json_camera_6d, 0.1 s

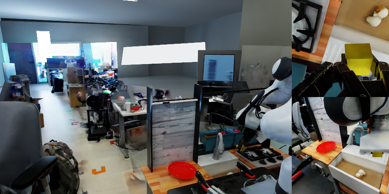R 654 347 1257, -16 85 49, -78 19 -59, 40. Camera 747, 0 -97 -23
{"arm": {"position": [0.654, 0.347, 1.257], "rotation": [0.598, 0.483, -0.639, -0.785, 0.191, -0.589], "gripper": 0.040}}

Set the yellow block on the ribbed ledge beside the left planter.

{"arm": {"position": [0.643, 0.385, 1.328], "rotation": [0.523, 0.592, -0.613, -0.813, 0.130, -0.568], "gripper": 0.000}}
